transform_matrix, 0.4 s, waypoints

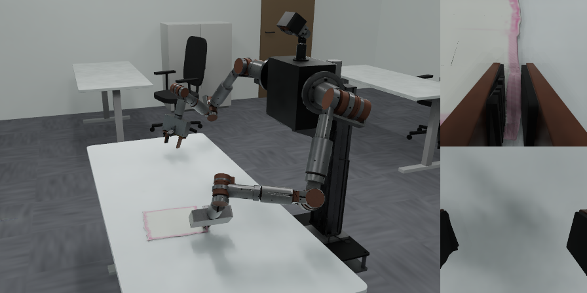R 447 -449 90, 25 -1 -97, 62 -77 17, 72. L 508 313 24, -5 -71 -70, -100 7 0, 10. Camera 946 1677 863, -32 -88 -34, -94 34 0
right matrix: 0.743 0.620 0.253 0.447 0.642 -0.766 -0.009 -0.449 0.188 0.169 -0.967 0.090; gripper: 0.072
left matrix: -0.055 -0.997 -0.050 0.508 -0.696 0.074 -0.714 0.313 0.716 -0.004 -0.699 0.024; gripper: 0.010

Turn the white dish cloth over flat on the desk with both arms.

right matrix: 0.593 0.780 0.198 0.474 0.734 -0.625 0.265 -0.327 0.330 -0.012 -0.944 0.069
left matrix: -0.065 -0.996 -0.059 0.508 -0.690 0.088 -0.719 0.311 0.721 -0.007 -0.693 0.024; gripper: 0.000
